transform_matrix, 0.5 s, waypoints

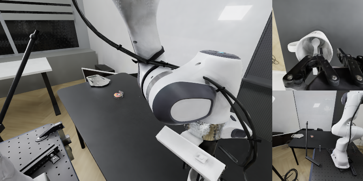R 427 -262 119, 0 -6 -100, 6 100 -6, 41. Camera 150 -319 518, 58 66 -48, 75 -66 0
matrix: -0.998 0.058 -0.001 0.427 0.058 0.996 -0.063 -0.262 -0.003 -0.063 -0.998 0.119; gripper: 0.041

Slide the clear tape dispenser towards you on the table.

matrix: -0.998 0.059 -0.002 0.442 0.059 0.997 -0.059 -0.208 -0.001 -0.059 -0.998 0.180; gripper: 0.040
